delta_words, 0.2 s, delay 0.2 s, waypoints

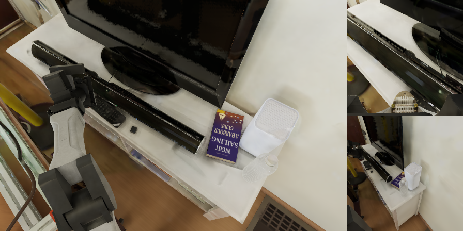R -300 692 423, -11 62 78, 99 0 14, 41. Camera 777, 2 89 46, 100 -2 0

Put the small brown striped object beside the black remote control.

R left 34 down 4 away 23 tipaway 0 close 6
